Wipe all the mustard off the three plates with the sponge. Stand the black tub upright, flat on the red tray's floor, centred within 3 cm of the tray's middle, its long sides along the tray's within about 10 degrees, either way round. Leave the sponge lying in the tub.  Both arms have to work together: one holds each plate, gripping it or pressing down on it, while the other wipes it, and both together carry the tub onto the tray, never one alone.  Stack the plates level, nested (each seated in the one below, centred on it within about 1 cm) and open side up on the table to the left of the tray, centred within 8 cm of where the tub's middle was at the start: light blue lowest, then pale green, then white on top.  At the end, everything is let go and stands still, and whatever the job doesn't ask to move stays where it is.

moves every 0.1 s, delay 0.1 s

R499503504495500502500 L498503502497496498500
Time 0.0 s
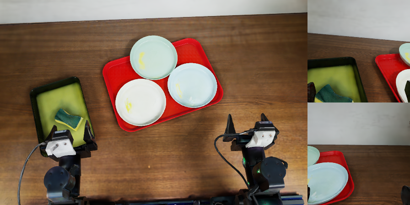C568 R566677309502507600600500498093 L438681306486512598599494515093

R498507509490501504500 L497507504493492495500
R497509516482502508488 L492512508487484491495
R497500521480503511488 L486509510485477488495
R498495527478505514485 L480502512485470486495
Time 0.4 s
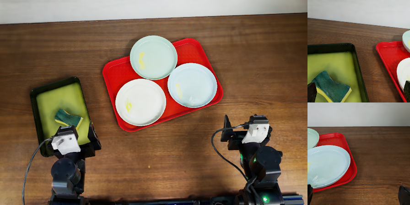C568 R565686312501528596600503498085 L440689307483528594598493519090

R497497530476506515491 L477500513486466485500
R495501531474506516487 L478501514486464485495
R493501533474505517491 L480503515486464484500
R493500534474505518487 L482502517488464484495
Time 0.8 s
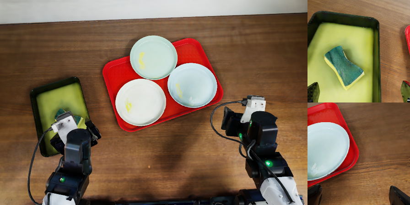C568 R564691320501562579599512489066 L436696309463557573587494549084

R492500536475506518491 L485501520490464484500
R491500537475505518487 L487502520491466485495
R491502537475505517490 L488502521493467486500
R491502537477505516488 L490502520495471487500
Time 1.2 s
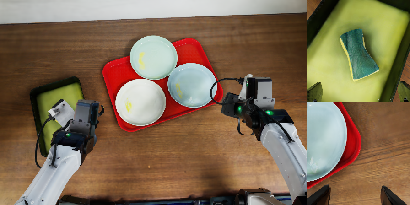C568 R563697329493587549595520477049 L432701312451577541566502575078

R491502536478505516492 L493503519496475488500
R493501532482505514491 L495502516498481490500
R494501530485505512494 L497501514499485492500
R494498525490504510495 L498499511501490495500
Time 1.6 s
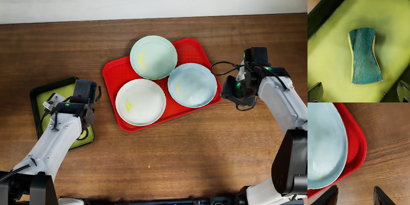C568 R561701336484596523591523467037 L430703315451585522549506587078

R496497522493503508500 L499497510502493497500
R498495517497503506500 L498496508503495498500
R499495513500502504500 L498495508503496499500
R500494510502502503500 L497495507502497500500
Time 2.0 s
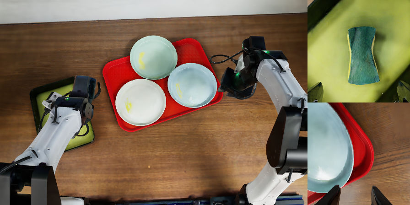C568 R560703341477597511589525461032 L431704316454587518544505590078

R500494509502502503500 L497495507502497500500
R501494508502502502500 L497496506
R501494508502502502500 L498498503
R501496507
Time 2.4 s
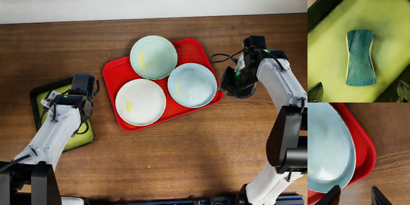C568 R560702342476596511588526461032 L430703317454587518542504591078

R500498504
hold
hold
hold
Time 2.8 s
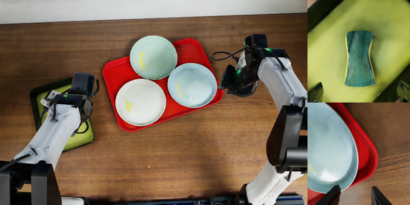C568 R560701343475596512587528460032 L430703318454587518541503591078

hold
R498510502 L495510502
R496520503 L490520503
R494530503 L486530503
R490537496 L486538496496502501500
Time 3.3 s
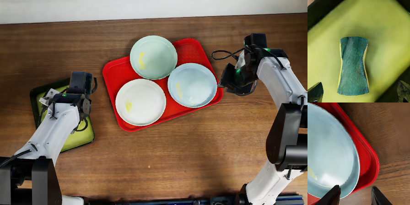C568 R560703346475596515587529460032 L428705321453586520539499592078

R489537492496499500500 L487539493494503500500
R488534491496499500500 L489535493494503500500
R489527492497499500500 L493527492495503499488
R491522492497499499500 L497520492495503499488
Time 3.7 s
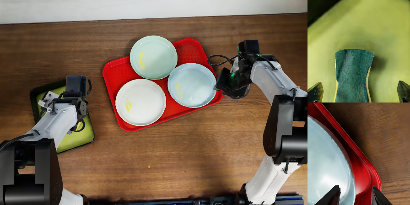C568 R558713347475596515587529459032 L423715323452586520538500593074

R493516491497499499500 L500515491496503499489
R494512491497498499500 L501513492496503499494
R495510491 L502512491496503499500
R495509491 L502511491496503499500
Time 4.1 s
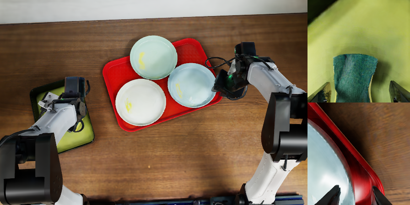C568 R558715347475596514587529459032 L421717323452586519539501592061

R496508492 L503509491497503499500
R496508492 L503509491497502499500
R497507493 L503509491497502499500
R499505495 L503508491497502499500
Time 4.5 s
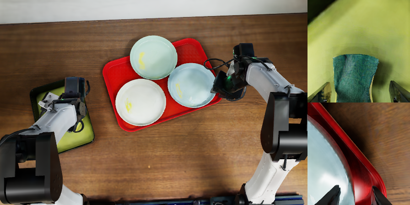C568 R556717346475596512587528459032 L421718323452586519539502592061

R500502498 L503507493498502499500
L502504497
L501501499
hold
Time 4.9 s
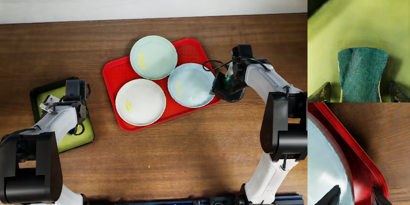C568 R556717345475596512587528460032 L422720321453587517540503591061

hold
hold
R501500500500500500469 L500500500500500500468
R501500500500500500469 L500499500500500500468
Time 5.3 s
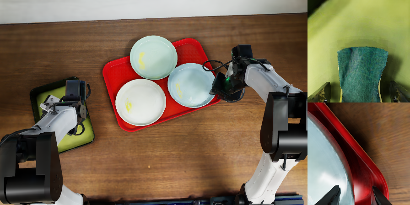C568 R556717345475596512587528460021 L422720321453587517541504591052

R501500500501500500490 L500499500500500500485
R502501500 L500499500500500500494
R502501499 L500499500500500500494
R502501499 L500499500500500500494
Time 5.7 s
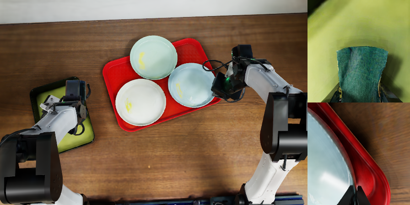C568 R556717346474596512587529460004 L422720321454587518541504591036

R502501499 L500499500500500500504
R502501499
R502501499 L500488501503500500500
R502501499 L500476501506500500500
R502501499 L500459502507500500500
R502501499 L499448503506500501500
R502501499 L508446510506500501500
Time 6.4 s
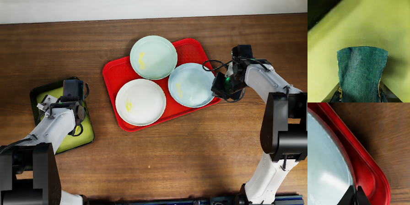C568 R556717346474596512587529460004 L422714318454587518541503591036

R502501499 L516444521508501501500
R502501499 L537458527508511501500
R502501499 L552473530508520501500
R502501499 L565484528505526501500
